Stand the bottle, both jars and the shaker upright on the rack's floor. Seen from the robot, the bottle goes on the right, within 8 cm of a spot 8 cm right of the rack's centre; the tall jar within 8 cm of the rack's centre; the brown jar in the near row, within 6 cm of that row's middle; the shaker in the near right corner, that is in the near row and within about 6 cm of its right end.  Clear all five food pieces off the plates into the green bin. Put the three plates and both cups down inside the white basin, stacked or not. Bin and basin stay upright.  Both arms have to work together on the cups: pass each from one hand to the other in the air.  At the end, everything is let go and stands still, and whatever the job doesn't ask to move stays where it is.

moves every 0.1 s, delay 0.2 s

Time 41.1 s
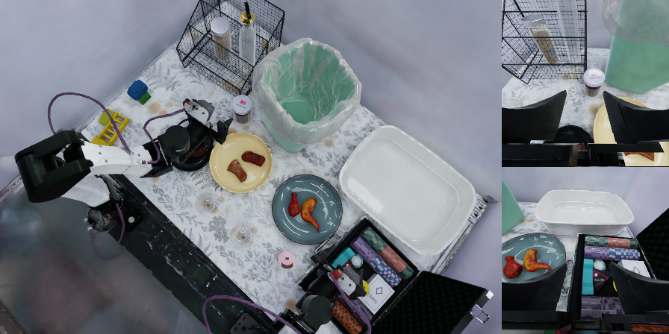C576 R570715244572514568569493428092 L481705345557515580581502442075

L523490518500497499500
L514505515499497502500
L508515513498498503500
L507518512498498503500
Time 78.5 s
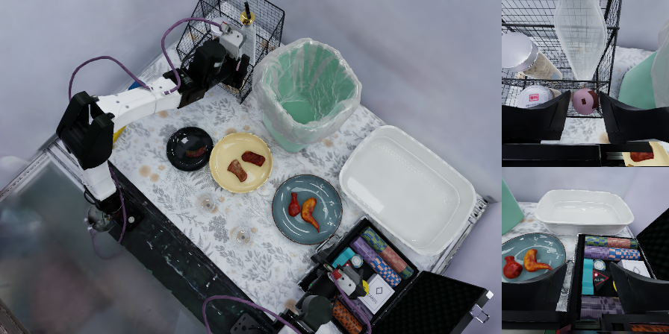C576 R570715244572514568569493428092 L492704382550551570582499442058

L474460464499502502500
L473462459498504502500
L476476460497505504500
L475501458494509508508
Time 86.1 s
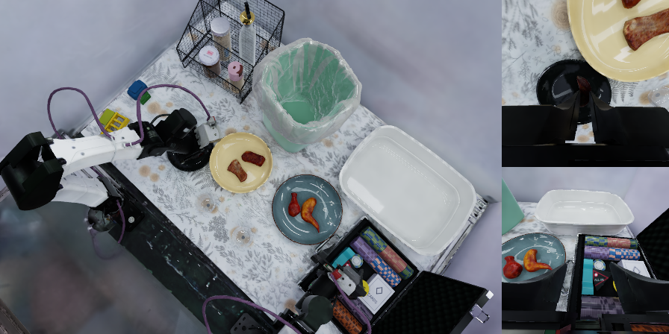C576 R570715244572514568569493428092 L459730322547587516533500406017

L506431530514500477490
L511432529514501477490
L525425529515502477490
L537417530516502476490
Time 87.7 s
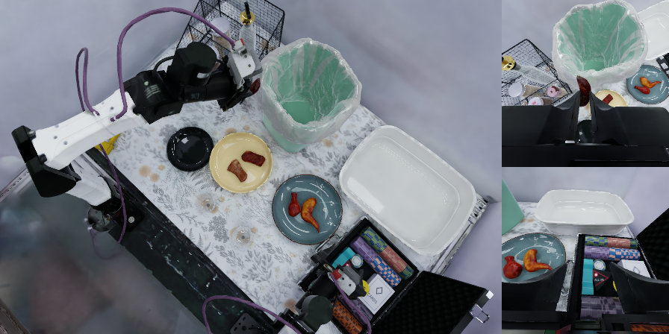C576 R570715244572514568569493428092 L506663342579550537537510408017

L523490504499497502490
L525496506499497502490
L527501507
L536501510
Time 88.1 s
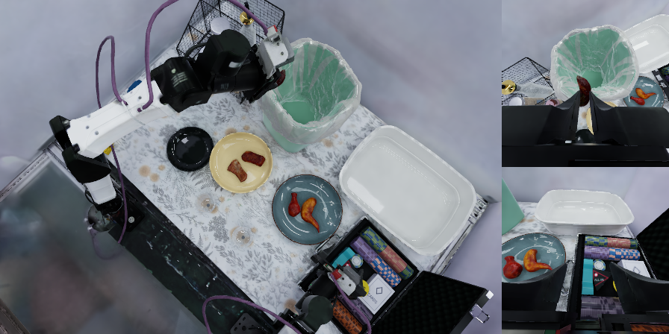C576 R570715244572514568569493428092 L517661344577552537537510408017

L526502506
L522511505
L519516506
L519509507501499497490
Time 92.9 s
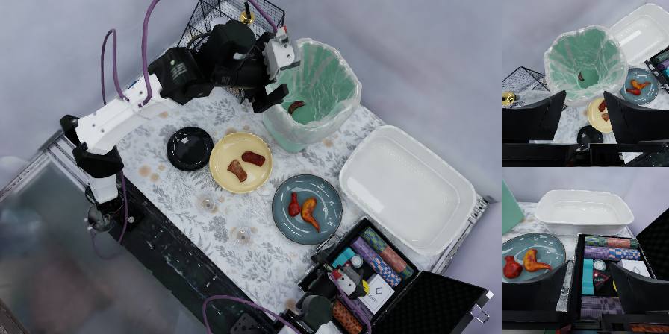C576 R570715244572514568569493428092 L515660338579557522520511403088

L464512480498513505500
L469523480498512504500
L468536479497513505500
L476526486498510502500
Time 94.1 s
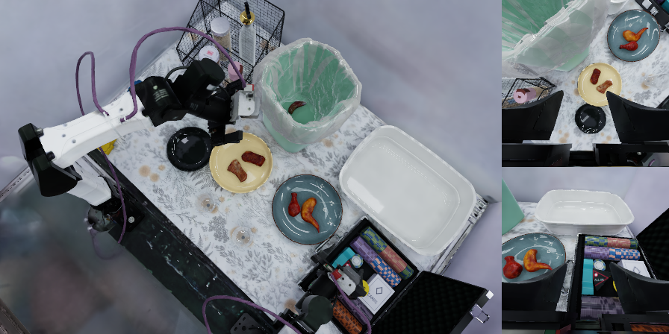C576 R570715244572514568569493428092 L494688325571570499493506400088

L489526489499511499500
L494528490499512500500
L495537487498514501500
L496531489497512502500
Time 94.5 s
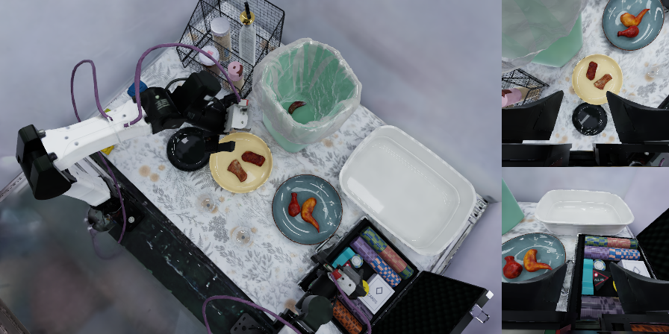C576 R570715244572514568569493428092 L491697322569572494485506401088

L506535490496514503500
L516537491496515505500
L521538491495516505500
L520528492496514504500
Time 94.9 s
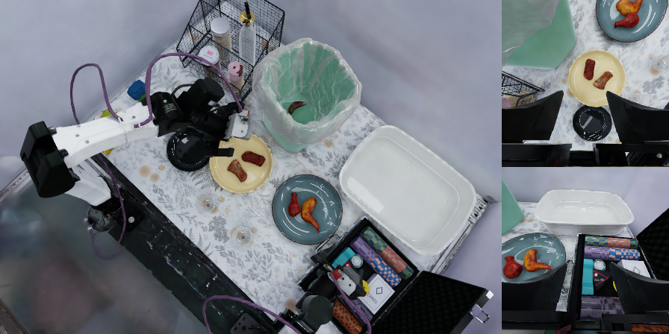C576 R570715244572514568569493428092 L492707321566574487476505403088

L516519490497512501500
L512514489497509499500
L509514489497507499500
L508515490496506500500
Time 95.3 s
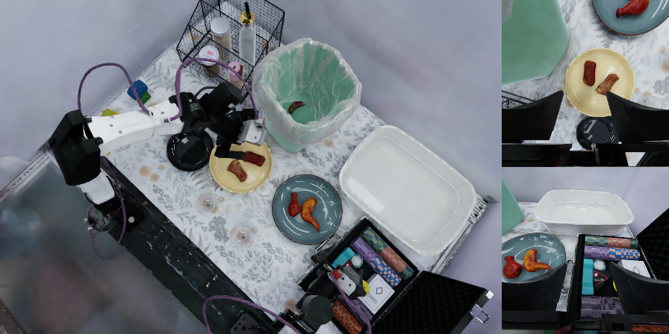C576 R570715244572514568569493428092 L498716321562577481467503406088

L506515490496506500500
L504513490496505500500
L503510491496505500500
L503509490496505500500
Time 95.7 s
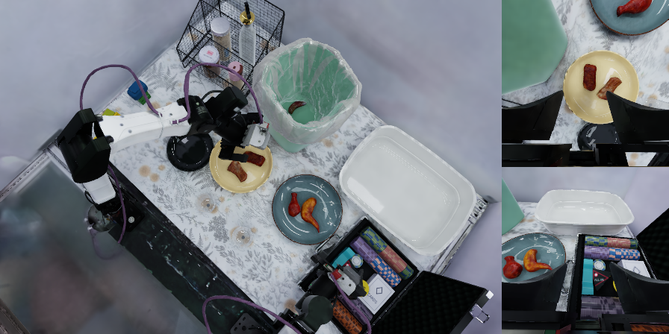C576 R570715244572514568569493428092 L500720321561577480465503406088

L502511490496505501500
L502511490495505501500
L501508490496504500500
L500504491496504500500
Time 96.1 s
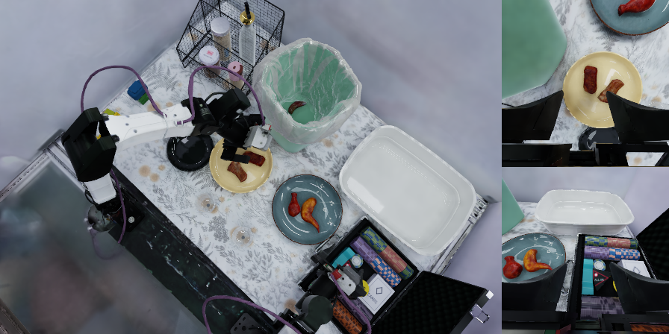C576 R570715244572514568569493428092 L501722320561577479464503407088

L500501491496504500500
L498502491496504500500
L498502491496504500500
L498502491495504500500
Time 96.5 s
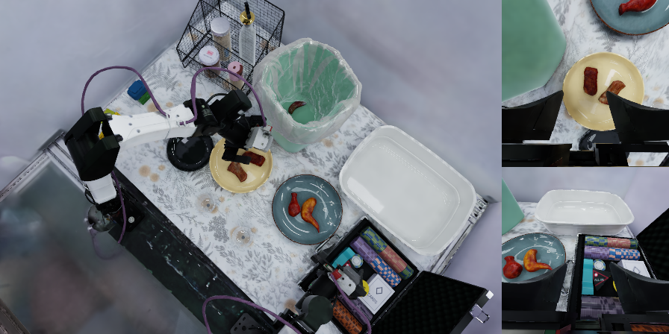C576 R570715244572514568569493428092 L502723320561577479464503407088

L497503492496503501500
L497503494496502501500
L496503496498501502500
L496502497
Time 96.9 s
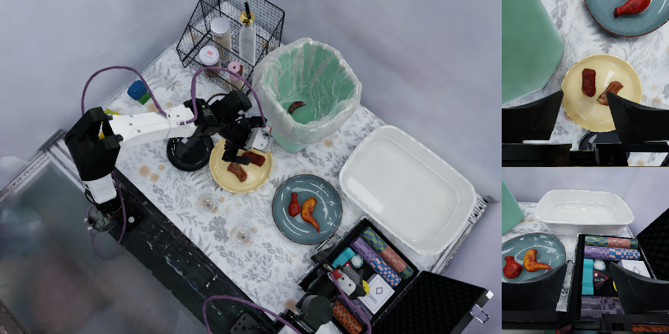C576 R570715244572514568569493428092 L502723319561575476461502408088

L497502499
L498501499
hold
hold
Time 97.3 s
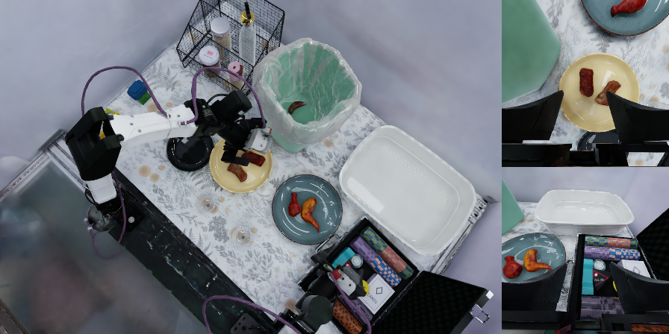C576 R570715244572514568569493428092 L502723318560576474461500408088

hold
hold
L506510498500500500472
L511520494500500500472
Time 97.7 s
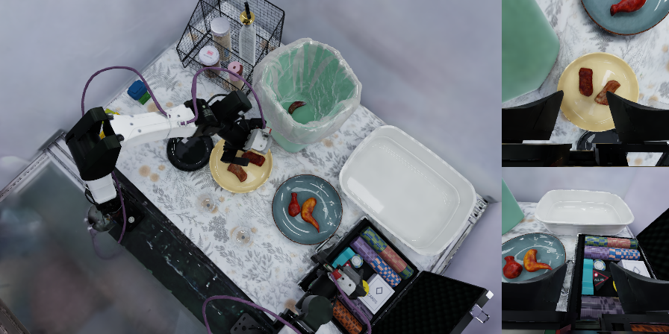C576 R570715244572514568569493428092 L501723318560576474460499408088

L513527494500499500480
L513528496
L509523501501497498500
L505520504501497499500
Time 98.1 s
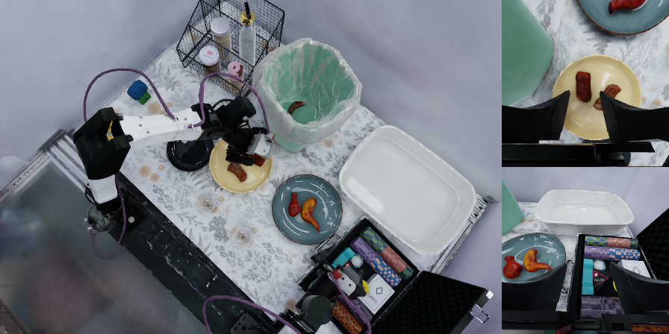C576 R570715244572514568569493428092 L504729315558576471458498409061

L502515505501497499500
L501512504501497500500
L499509503501497500500
L498507503501497500500
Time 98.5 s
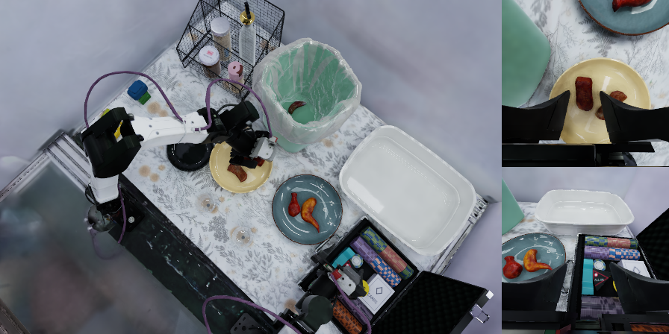C576 R570715244572514568569493428092 L506733315559575472458499409061

L497508502501497501500
L497508502501497501500
L497508502501497501500
L497506502
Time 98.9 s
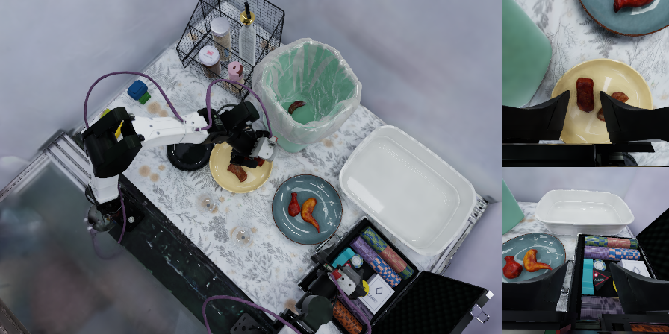C576 R570715244572514568569493428092 L506733315560575472458500409061

L499503502500498500460
L501501502500499500460
L500500501500499500460
L500500500500500500475
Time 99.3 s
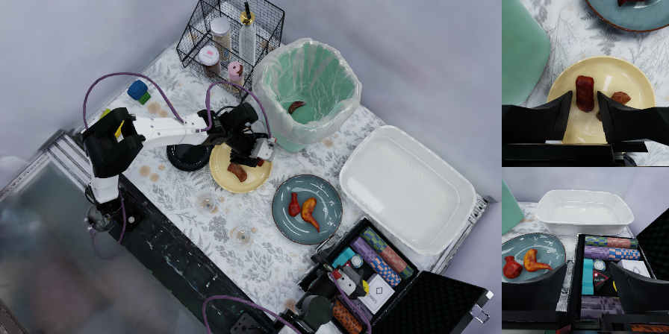C576 R570715244572514568569493428092 L506735316560576474460500408035

L500500500500500500475
L500500500500500500475
L500489500
L499478500
L495459504504496497490
L490440508508492495490
L486424513514488491490
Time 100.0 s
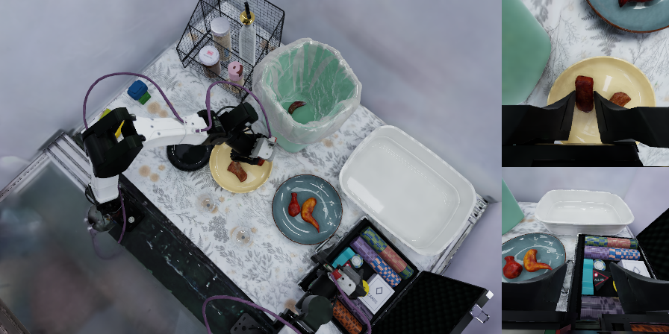C576 R570715244572514568569493428092 L505734316559576474461499408035

L483418516517485488490
L479425517519482488490
L479434519519481489490
L483433520519481488490
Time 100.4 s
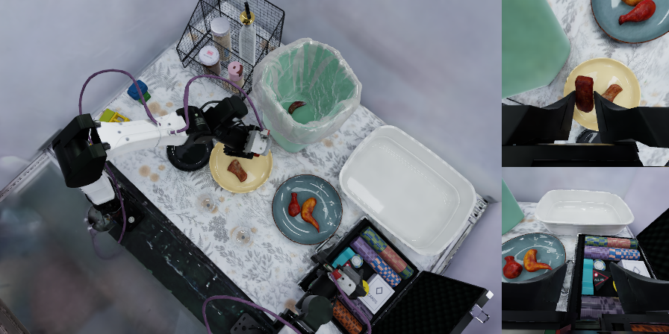C576 R570715244572514568569493428092 L501714320568573493473516405035

L487425523519480487490
L494415523518482487490
L499409521517483488490
L502428516512488491490
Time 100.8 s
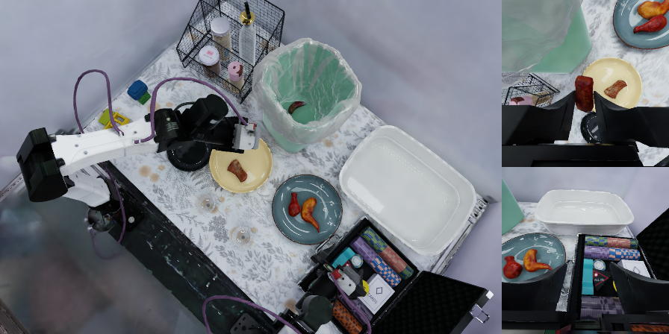C576 R570715244572514568569493428092 L496697324574566516491533406035

L505427514510490492490
L505429512508491495490
L520427519507492495490
L536431525507493495490
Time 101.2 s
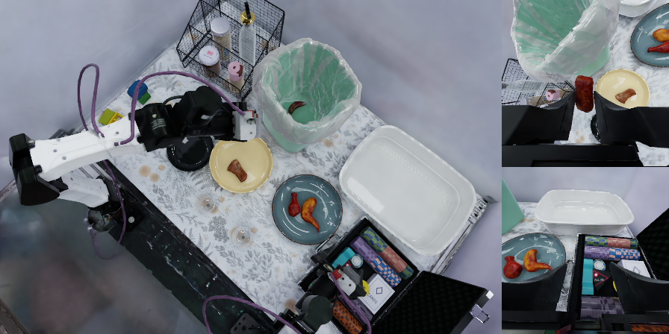C576 R570715244572514568569493428092 L499677328576557530503544410035

L539463527504494499490
L536490526501495503490
L531502523500496504490
L520498517500497502490
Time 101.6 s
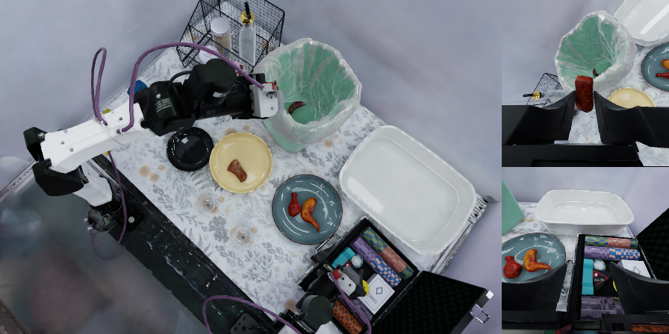C576 R570715244572514568569493428092 L513661336578550537510549413035

L522492518
L523489520
L532489525502498497490
L523494520
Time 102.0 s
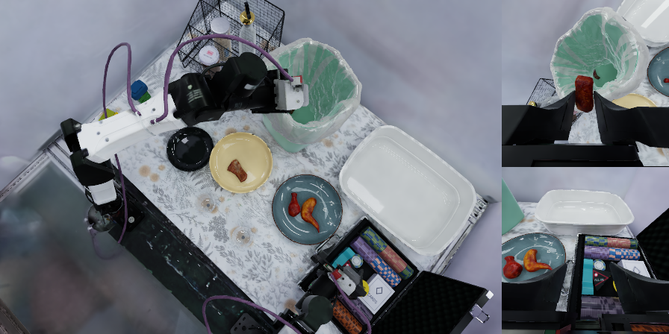C576 R570715244572514568569493428092 L523663341576553537509548413035

L519507518
L516514518
L516508519
L516512519
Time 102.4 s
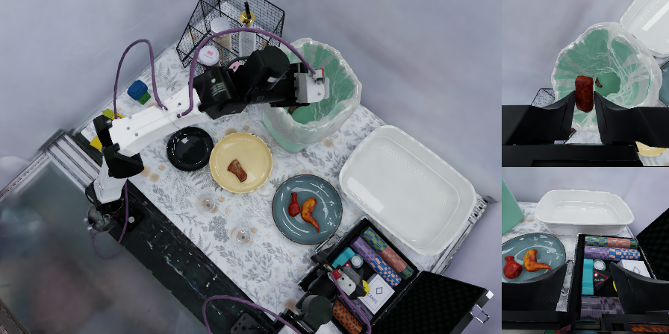C576 R570715244572514568569493428092 L533668345576553537509548413035

L513514518
L512509517502499497490
L509500516503499495490
L508501516503499496490
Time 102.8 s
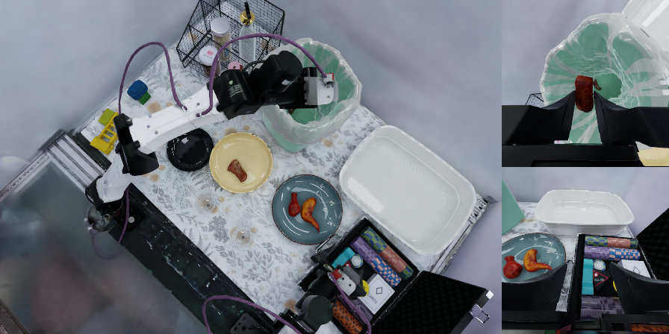C576 R570715244572514568569493428092 L538676347575555537508548412035

L507499515503499495490
L508499515503499495490
L507502515503499496490
L506503514502499497490
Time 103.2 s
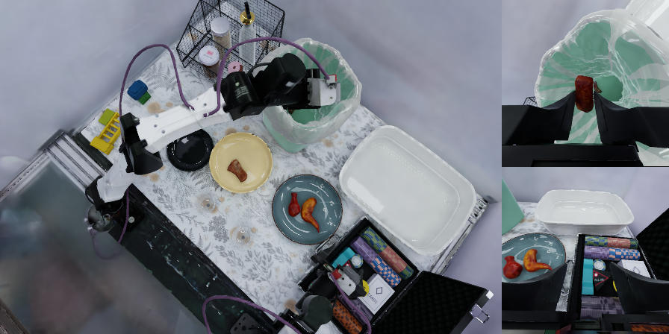C576 R570715244572514568569493428092 L540679349575555537508548413035

L505502514502499497490
L505501514502499497490
L504499514503499497490
L504497513503499497490
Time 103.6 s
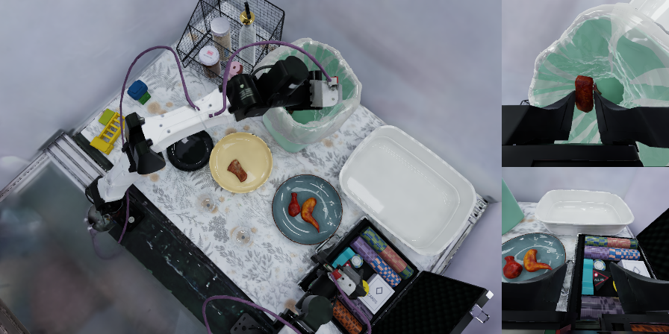C576 R570715244572514568569493428092 L542683350575555537508548413035

L502494512503499496490
L501492512503499496490
L500491511503499496490
L499488511503499497490
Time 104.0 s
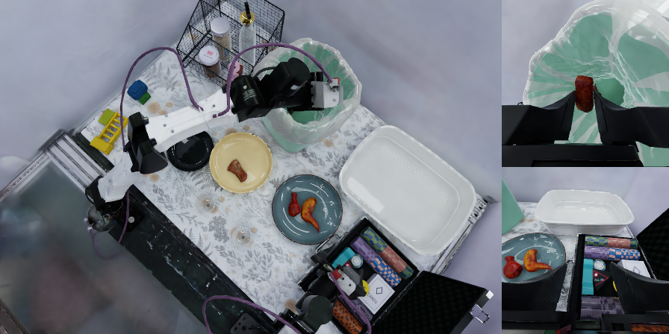C576 R570715244572514568569493428092 L543686350575555537508548412035

L499486511503499496490
L499486511503499496490
L499486510502499497490
L499488507502499497490
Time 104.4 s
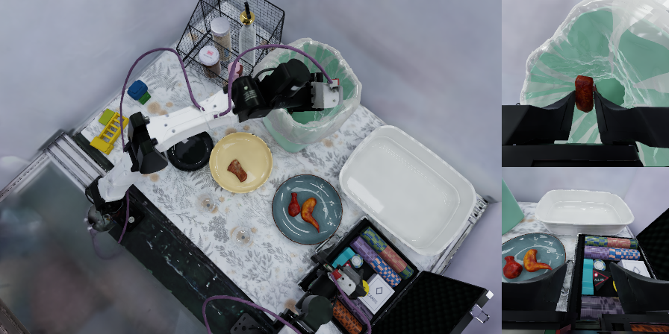C576 R570715244572514568569493428092 L543686351575554537509548413035

L500489503
L501492499
L501494498
L501494498
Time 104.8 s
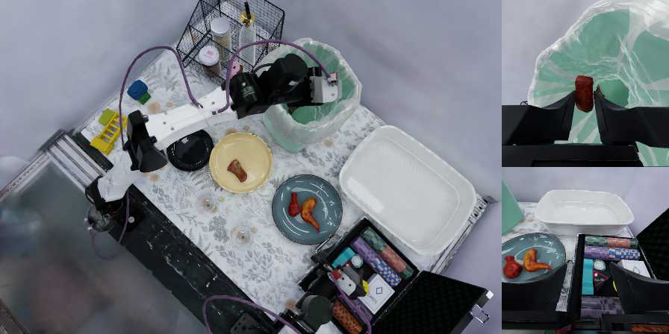C576 R570715244572514568569493428092 L543684354576552539511549413035

L501494498
L501495498
L501496498
L500499498
hold
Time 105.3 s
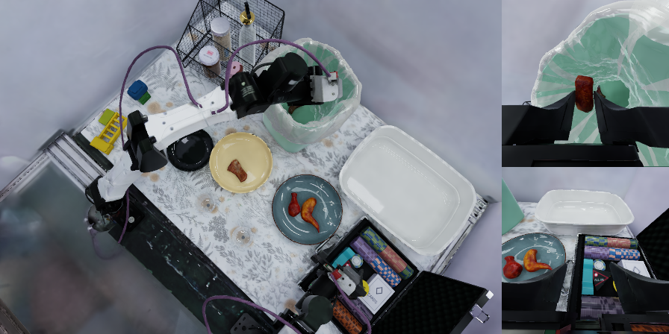C576 R570715244572514568569493428092 L543683354576551539511549414035

hold
L499500500500500501526
L499500500500500501526
L493490497500500501524
L487484494
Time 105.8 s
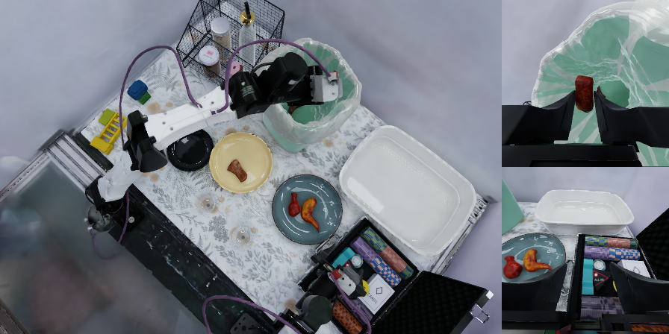C576 R570715244572514568569493428092 L543682354577550539512550414058

L478472489
L470455486
L459441478499503503507
L450434472499505504507
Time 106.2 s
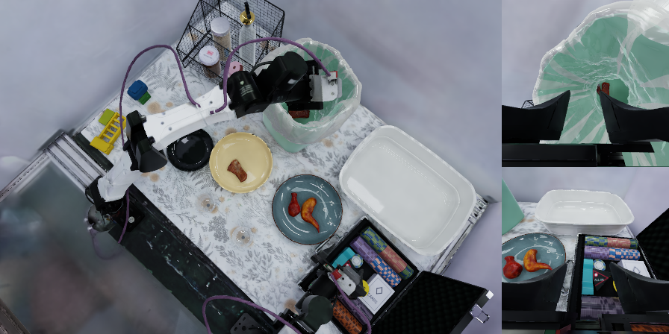C576 R570715244572514568569493428092 L540681353575554539510549413060

L447447467498507507516
L449466464496509510512
L452484465495510514508
L466500474495509513500
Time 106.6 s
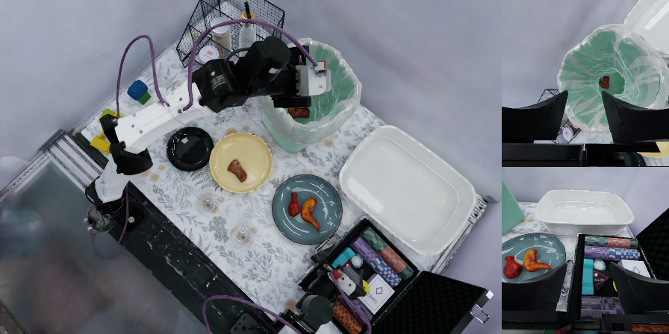C576 R570715244572514568569493428092 L528659346577553537507550414077

L466508473494510515509
L462511469494511516509
L456506465494512516507
L454509464494514515505
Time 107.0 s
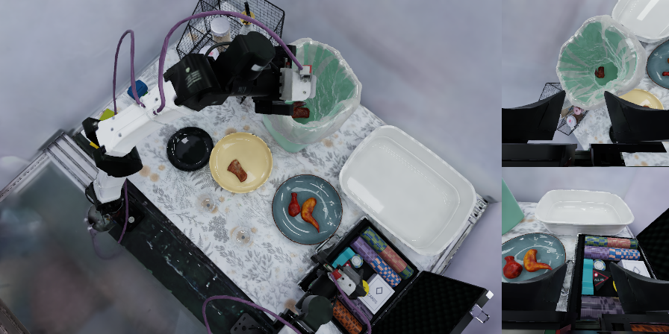C576 R570715244572514568569493428092 L520659340572563529495547412086

L456518462493515516500
L462528466493514517500
L470539470493514517500
L474548472493514518500
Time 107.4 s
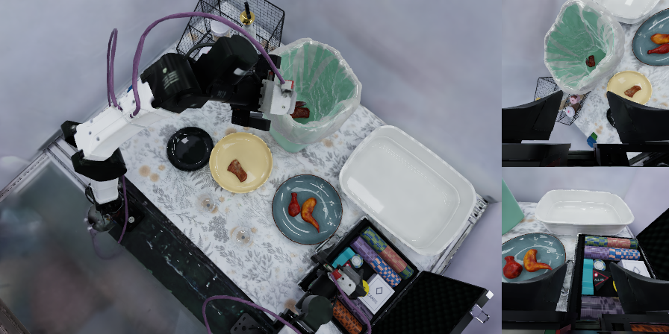C576 R570715244572514568569493428092 L508659331568571520480543412090

L474552471493515518500
L477549470493515516500
L478546470493515515500
L480544470493516514500
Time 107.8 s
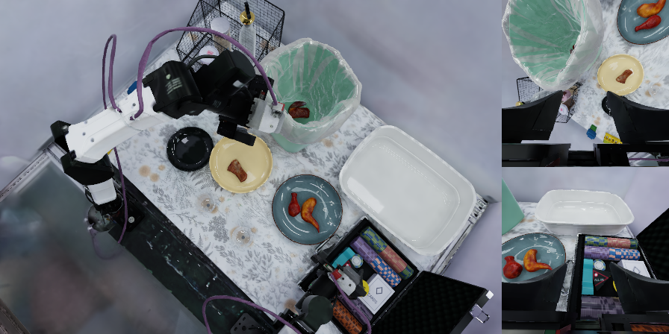C576 R570715244572514568569493428092 L501673326556582510465534413090

L486531476495512510500
L487533476494512510500
L487535475494512511500
L484544472493514513500
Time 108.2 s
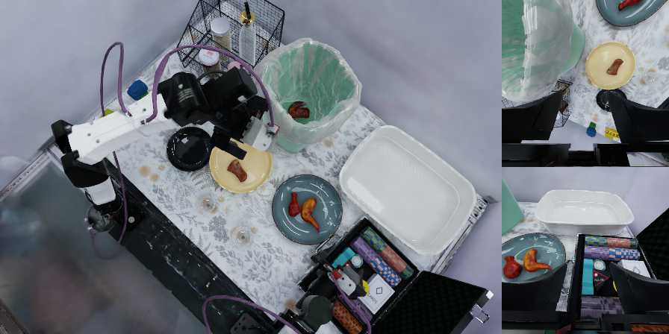C576 R570715244572514568569493428092 L497684322547588502453527416090

L485548471493515514500
L486551472492515514500
L488551473492514514500
L491555474492513514500
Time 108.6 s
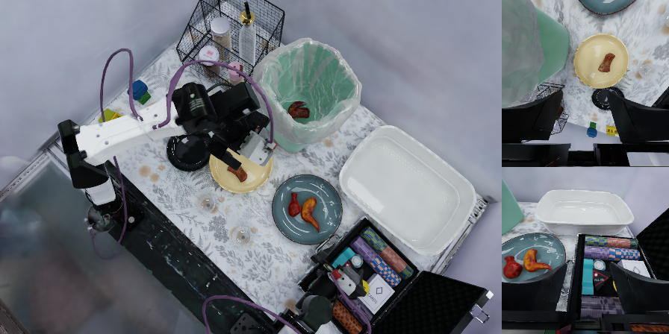C576 R570715244572514568569493428092 L494695316537593494441518421090

L492559475492512515500
L492560476492511514500
L492550480493508512500
L492542483494506509500
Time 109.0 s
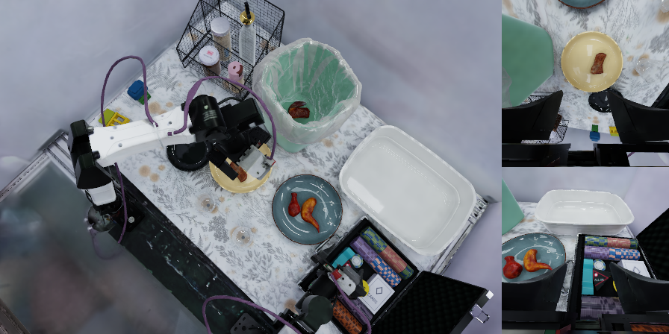C576 R570715244572514568569493428092 L493706312527596488432510428090

L494536485494504507500
L493535485494504507500
L492535485494503508500
L491533485494503508500
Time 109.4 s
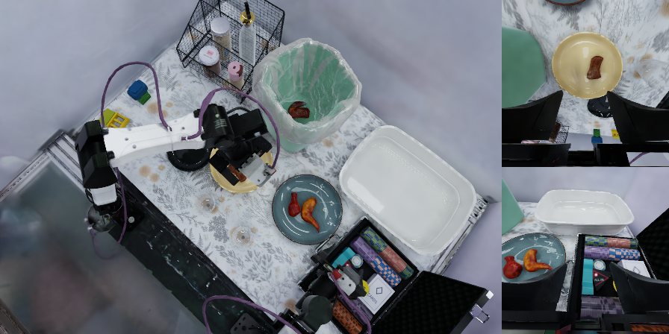C576 R570715244572514568569493428092 L494713310525596487429509430090

L491531485494503508500
L490530485494503508500
L489529485494502508500
L488530485494502508500
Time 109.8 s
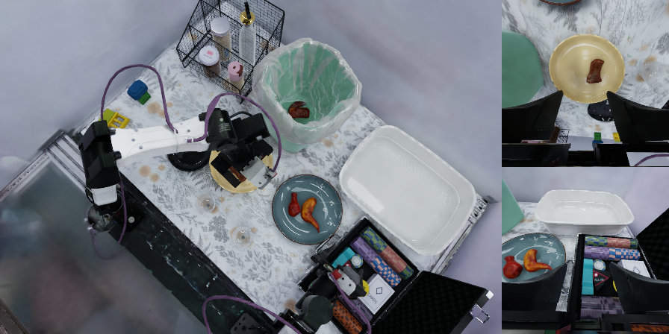C576 R570715244572514568569493428092 L495717310524596487429508430090

L487528485494502508500
L488524486494502508500
L487522486494502508500
L487521487494502508500
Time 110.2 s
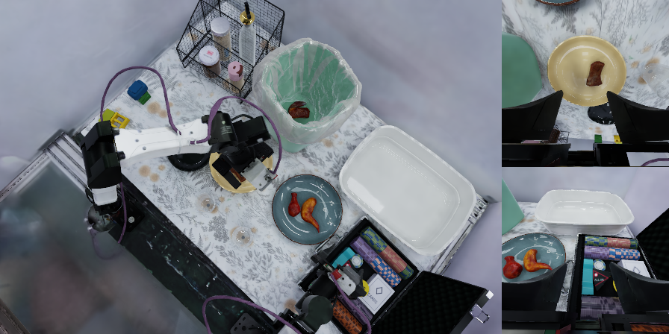C576 R570715244572514568569493428092 L495719309524596487428508431091

L487520487494502508500
L486520486494502508500
L487518487495502508500
L489512490496501506500
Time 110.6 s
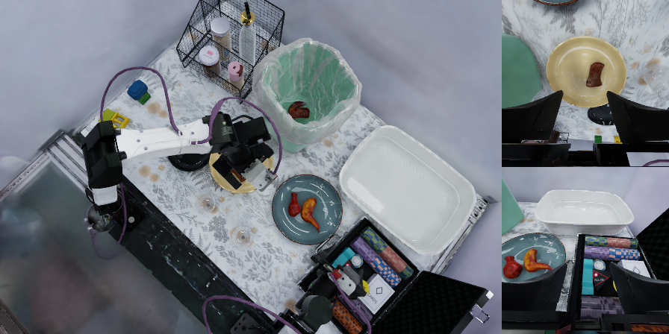C576 R570715244572514568569493428092 L494722309522596485428506431091

L493504495497500503500
L495499498
L497498500
L498498501
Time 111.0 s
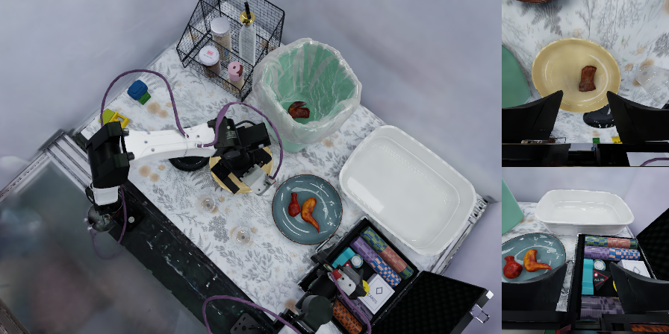C576 R570715244572514568569493428092 L492725306518597481427500432091

L499498502
L500498502
L500498502
L501498502
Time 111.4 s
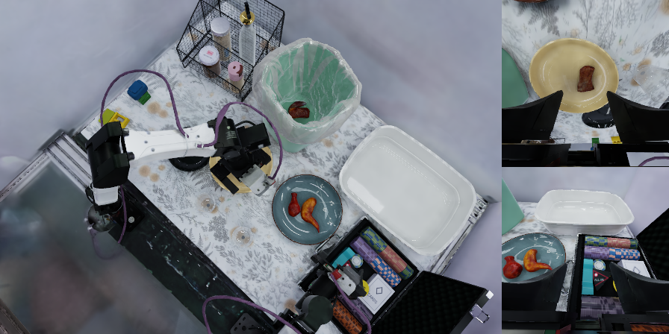C576 R570715244572514568569493428092 L492725305517597480427499432091

L501498501
L501498501
L501498500
L501498501
L501498501
L500498501
L500498500
L500498500
L500498500
L503509498501500500471
L505519495501500500471
L505526495501500500479
L507531496
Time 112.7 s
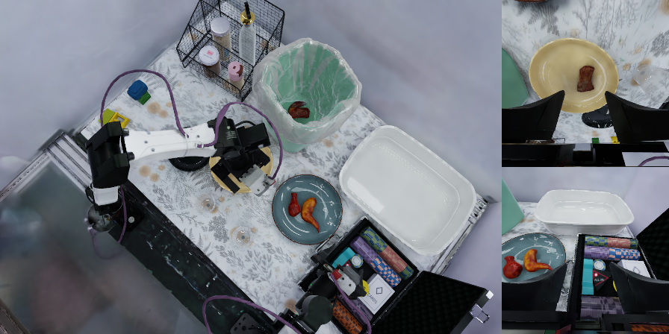C576 R570715244572514568569493428092 L492726305517597480427499432063

L508529497
L509528498
L507524499
L506520499
